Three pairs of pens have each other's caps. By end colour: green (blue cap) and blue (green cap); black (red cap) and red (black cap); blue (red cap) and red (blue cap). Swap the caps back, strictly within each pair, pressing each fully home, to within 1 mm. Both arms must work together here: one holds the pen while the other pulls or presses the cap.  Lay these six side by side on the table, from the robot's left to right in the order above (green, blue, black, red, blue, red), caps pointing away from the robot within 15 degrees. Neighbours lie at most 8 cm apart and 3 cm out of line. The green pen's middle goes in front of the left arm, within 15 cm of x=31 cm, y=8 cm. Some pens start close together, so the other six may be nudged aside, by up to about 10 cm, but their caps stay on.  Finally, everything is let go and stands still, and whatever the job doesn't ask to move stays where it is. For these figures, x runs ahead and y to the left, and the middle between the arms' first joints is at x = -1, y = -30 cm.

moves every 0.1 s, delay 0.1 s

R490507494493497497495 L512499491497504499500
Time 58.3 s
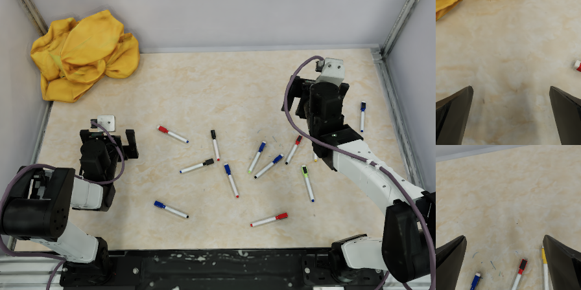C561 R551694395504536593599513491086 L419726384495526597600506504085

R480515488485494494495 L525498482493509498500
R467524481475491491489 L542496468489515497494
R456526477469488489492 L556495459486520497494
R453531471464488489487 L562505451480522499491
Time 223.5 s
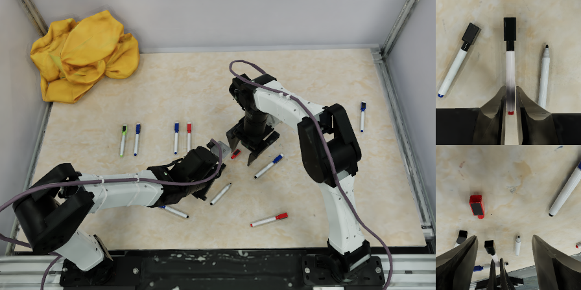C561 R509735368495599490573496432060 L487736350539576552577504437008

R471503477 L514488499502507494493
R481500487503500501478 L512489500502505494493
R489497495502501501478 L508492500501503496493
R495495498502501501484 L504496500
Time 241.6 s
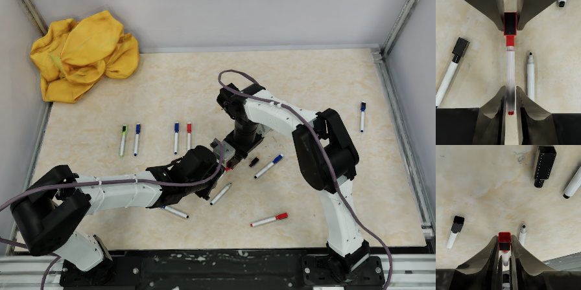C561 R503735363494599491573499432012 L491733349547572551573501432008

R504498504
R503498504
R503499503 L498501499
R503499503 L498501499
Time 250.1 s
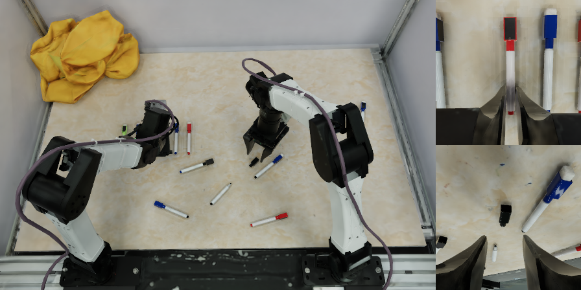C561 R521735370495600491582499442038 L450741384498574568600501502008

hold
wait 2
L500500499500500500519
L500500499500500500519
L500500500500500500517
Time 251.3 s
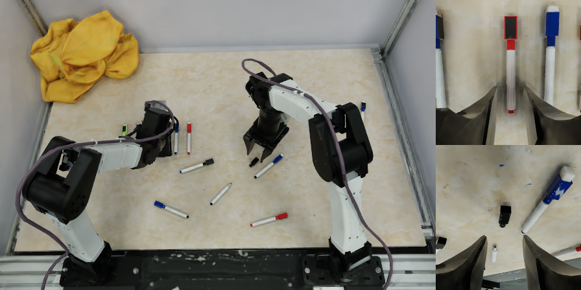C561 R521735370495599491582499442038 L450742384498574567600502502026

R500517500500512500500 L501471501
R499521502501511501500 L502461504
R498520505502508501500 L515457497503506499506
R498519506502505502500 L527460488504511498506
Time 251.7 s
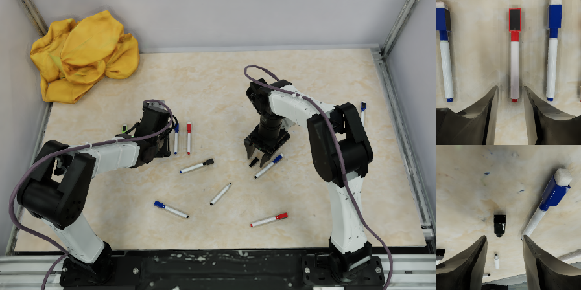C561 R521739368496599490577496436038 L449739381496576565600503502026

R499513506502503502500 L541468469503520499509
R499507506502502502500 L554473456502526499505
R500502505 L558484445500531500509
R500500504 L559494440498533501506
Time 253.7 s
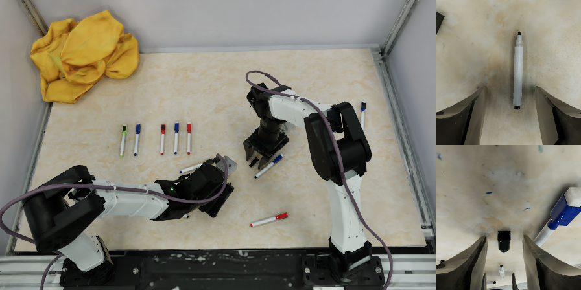C561 R521744369494599491574499433038 L491741342542575551576502435051

L507501497500504498500
L508500497500504498500
L507500497500504498500
L507500497500504498500
L507501497500504499500
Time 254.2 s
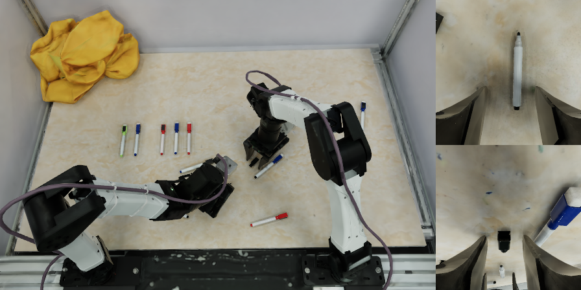C561 R521744369494599491574499433038 L491741342542575551576502435051

L505501498500504499500
L503501498
L502499499
hold
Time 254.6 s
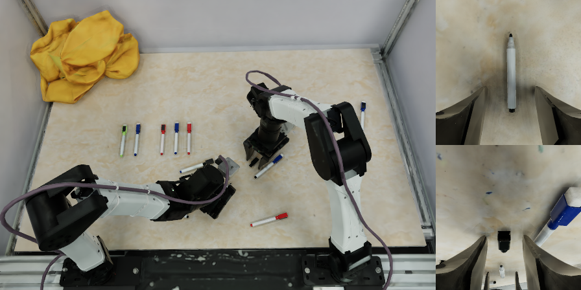C561 R521744369494599491574499433038 L493742341545574550574501432051

hold
hold
R500499501500500499462 L499499501501499500460
R500499501500500499462 L499499501501499500460
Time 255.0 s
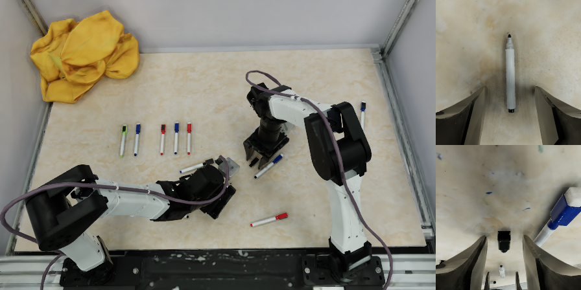C561 R520744370494599491574499433032 L493742341545574549573501432046

R501499500500500499476 L499499501500499500460
R501497500500499499488 L499499501500499500487
R501497500500499499489 L500499501501499500493
R501497500500499499489 L500499501501499500493
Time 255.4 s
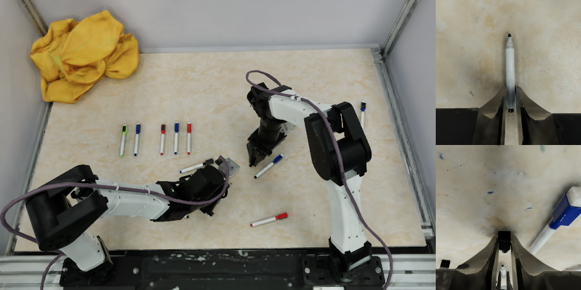C561 R520744370493599491574499432012 L493742341546574549573501432008

R501497500 L500499501500499500493
R501488500 L499490502
R501479501 L499481502
R501469502 L499471502
R500460503 L501463503
R487466501502501500490 L501469512
R475474496502503500490 L497481520502499499493
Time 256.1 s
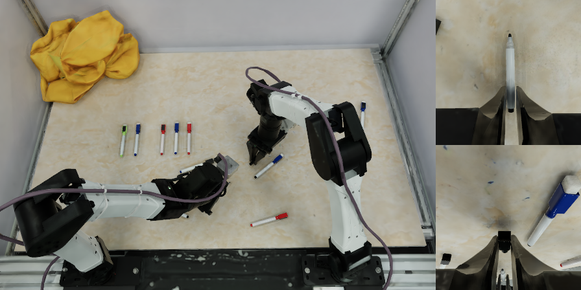C561 R520740370494599490574497432012 L492736340546574549573501432008

R465482494502504500490 L492493524
R457487491502505500490 L490498527501500500493
R466489493502504500490 L496498519
R479492495501504500490 L502497511500503499493
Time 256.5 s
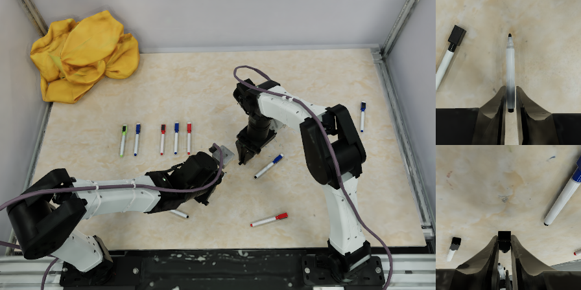C561 R511737367494599491572499431012 L489734347544573552575502434008

R490495496500504500490 L507497504500504498493
R492495496 L508497503500503498493
R494496497 L507496504500502498493
R495496497 L507497504
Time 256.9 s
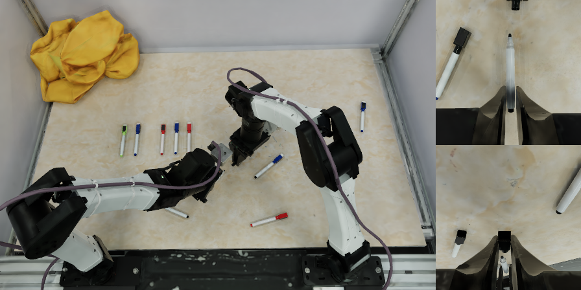C561 R507736366493599492570499428012 L489734347545573551574502433008

R496496497 L506496504
R497496498 L505495505
R497496498 L505494505
R497496498 L503496503
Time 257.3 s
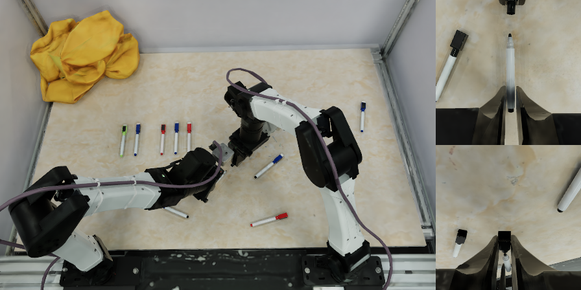C561 R507736366493599492569499428012 L490734348546573550573501432008

R498496499 L501498501
R499496500
R500496500
R500496500
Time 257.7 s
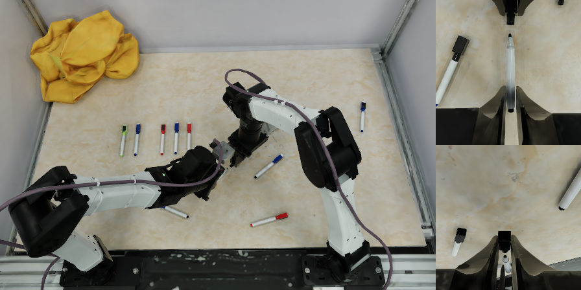C561 R506736365494599492570499428012 L490733349547572551573501432008

R499496499500499500490
R498495498
R498495499
R497495501
R498495502
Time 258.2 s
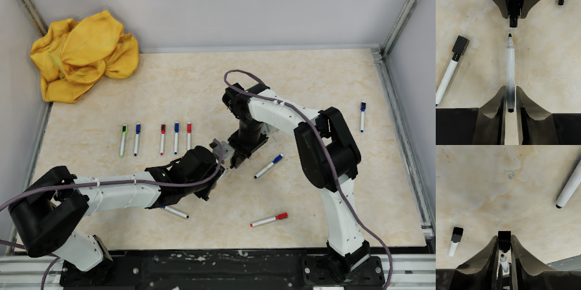C561 R506736364494599491570497429012 L490733349547572551573501432008

R498495503
R498496503
R498496503
R498496503
R498497502
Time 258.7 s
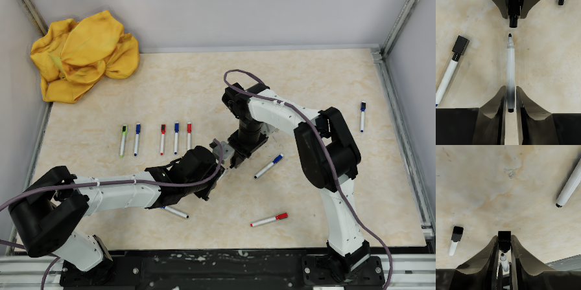C561 R506736364494599491570497429012 L490733349547572551573501432008

R499497501
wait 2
R498499499501499500490
R497499497
R495499495501497500490
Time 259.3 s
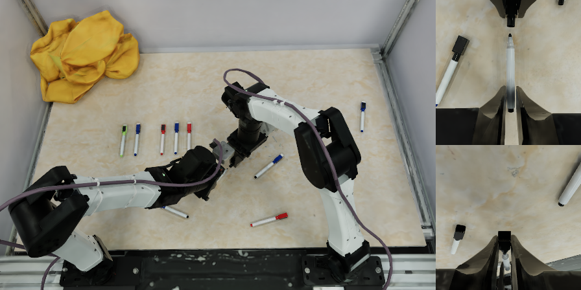C561 R506736365494599491570498429012 L490733349547572551573501432008

R494499494500497500490
R494500494
R495501495500497500490
R496501496
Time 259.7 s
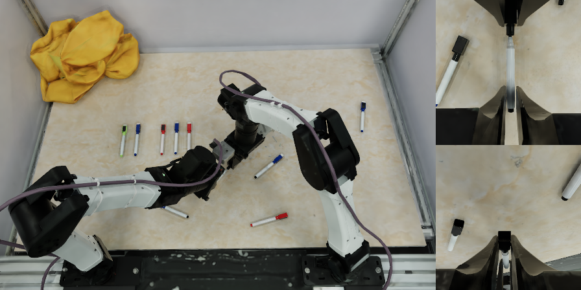C561 R504735363494600492572499431012 L490733349547572551573501432008

R497500497
R498500497
R498500498
R498500498
R498500498
R498500498
R499500498
R498500498
R499500498
R499500498
R499500498
R499500498
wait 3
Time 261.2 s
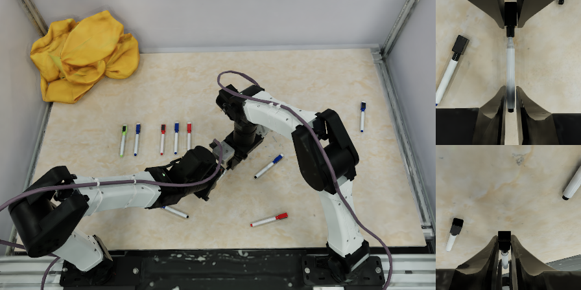C561 R503735363495600493573499432012 L490733348547573551573501432008

R496500495
R492500491
R489500487498500501490 L504495504502500498493
R490500486497500502490 L508491507503500496493
R489499483494500503490 L513486512506499493493
R486498479492500505490 L517481515508499491493
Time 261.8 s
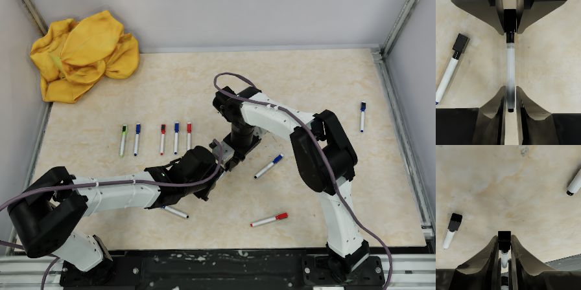C561 R502735362495600493575499434012 L490733348546573551573501432008

R484498476490500507490 L521476519510499488493
R483498474488499508490 L524471522512499485493
R483497474489500508490 L524471522512499485493
R483497474489500508490 L524472522512499485493
R485498477491500505490 L522474520510499488493
R487498479494500503490 L520477518507499491493
R487498479494500503490 L520477518507499491493
R487498479494500503490 L521477518507499491493
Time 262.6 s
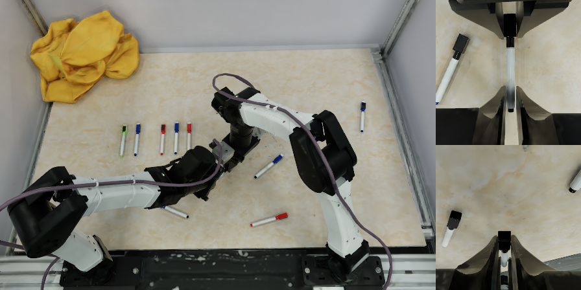C561 R501735361495600493575499434012 L490733348546573551573501432008

R487498479493500504490 L521476519508499490493
R488498479493501504490 L521476519508499490493
R488498480493501504490 L522476519508499489493
R488498480493501504490 L522476519508499489493
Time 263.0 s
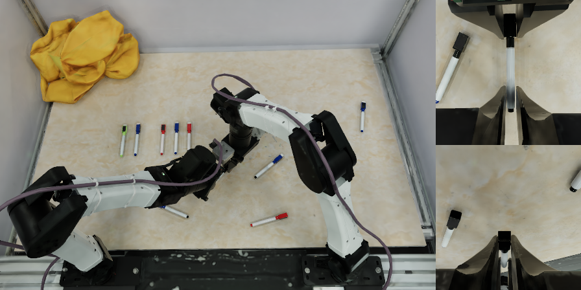C561 R501735361495600493575499434012 L489733348545574550573501432008

R488498480493500504490 L522476519508499489493
R488498480493500504490 L522476519508499489493
R488498480493500504490 L522476520508499489493
R489498480493500504490 L522476520508499489493
R493498486495501503490 L516484514506499492493
R498499493496503502490 L510491508504500494493
R502500498498503501490 L506496504502500497493
R506500503500504499490 L501502500500500499493
R505500503500504499490 L502501500
R505500503500504499490 L502501501
R505500502500504499523 L502501501
R505500502500504499523 L502501501
R505500503500504499521 L502501501
R507501504501504498500 L502501501
R508502504501504497500 L502501501
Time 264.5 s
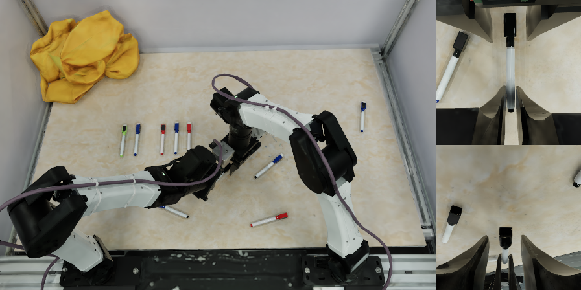C561 R500734360493599492575500434034 L489733348545574550573501432008

R508503504501503497500 L502501501
R506503503500502498500
R511499507500502498510 L496502495
R515493513500501498510 L491503490
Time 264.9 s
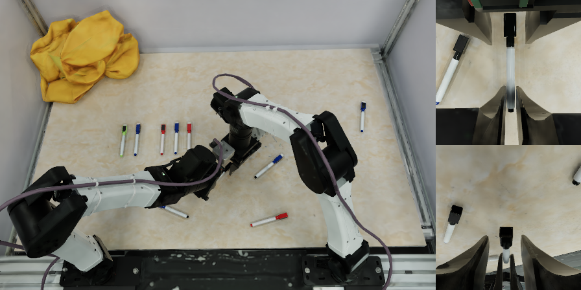C561 R500734360493599492574500433035 L490732348546573551573501432008

R520485518501501498507 L485503483
R521477523 L481500479
R522486528502497500516 L476489494501495499493
R526498530502495500516 L470483510501489500493
